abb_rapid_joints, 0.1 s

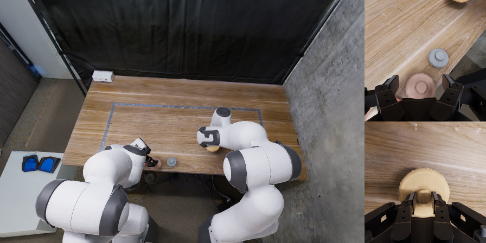R joints 11 8 -3 -144 1 151 135, 463 -184 80, -1 0 -100, -13 99 0, 26. L joints -3 -16 -7 -170 -88 154 71, 339 167 109, 30 -47 -83, -73 -68 12, 69. Camera -87 7 1215, 52 0 -86, 4 -100 2
T_ROB_R: MoveAbsJ [11.2,8.3,-2.9,-143.5,1.0,151.5,134.8], vmax, fine, tool0;
T_ROB_R: g_MoveTo 25.6;
T_ROB_L: MoveAbsJ [-2.6,-16.3,-7.4,-170.3,-87.6,154.0,71.3], vmax, fine, tool0;
T_ROB_L: g_MoveTo 69.1;

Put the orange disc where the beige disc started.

T_ROB_R: MoveAbsJ [7.4,6.7,-6.3,-144.5,1.6,150.9,133.5], vmax, fine, tool0;
T_ROB_R: g_MoveTo 0.0;
T_ROB_L: MoveAbsJ [-4.4,-11.2,-18.3,-169.6,-71.9,167.5,36.8], vmax, fine, tool0;
T_ROB_L: g_MoveTo 45.6;
